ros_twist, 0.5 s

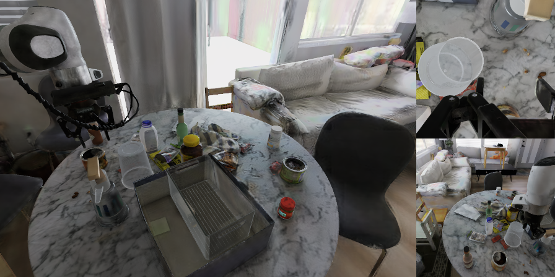R 464 60 199, -5 -19 -98, -94 35 -2, 64. Camera 222 -515 583, 68 46 -57, 57 -82 1

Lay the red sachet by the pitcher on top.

twist: {linear: {x: 0.087, y: 0.064, z: -0.083}, angular: {x: -0.14, y: 0.09, z: 0.26}}
gripper: {position: 0.064}
